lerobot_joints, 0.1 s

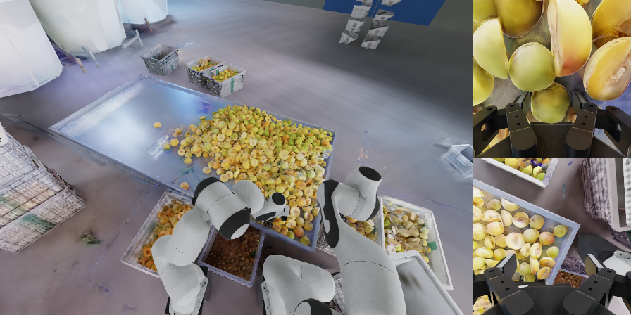R joints -12 -44 -20 -151 -14 108 22, 268 -424 717, 0 1 -100, -100 -2 0, 85. L joints -49 29 -1 -129 15 161 -15, 357 -188 403, 11 0 -99, -99 7 -11, 55. Camera -123 6 1545, 64 3 -76, 7 -100 2
{"right_j1.pos": -12.2, "right_j2.pos": -43.6, "right_j3.pos": -20.4, "right_j4.pos": -150.9, "right_j5.pos": -14.4, "right_j6.pos": 108.2, "right_j7.pos": 21.5, "right_grip.pos": 100, "left_j1.pos": -48.7, "left_j2.pos": 28.5, "left_j3.pos": -0.7, "left_j4.pos": -129.1, "left_j5.pos": 15.3, "left_j6.pos": 161.0, "left_j7.pos": -14.8, "left_grip.pos": 65}

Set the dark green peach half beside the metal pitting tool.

{"right_j1.pos": -12.2, "right_j2.pos": -43.6, "right_j3.pos": -20.4, "right_j4.pos": -150.9, "right_j5.pos": -14.4, "right_j6.pos": 108.2, "right_j7.pos": 21.5, "right_grip.pos": 100, "left_j1.pos": -48.6, "left_j2.pos": 28.2, "left_j3.pos": -0.7, "left_j4.pos": -129.4, "left_j5.pos": 15.1, "left_j6.pos": 161.5, "left_j7.pos": -15.0, "left_grip.pos": 51}
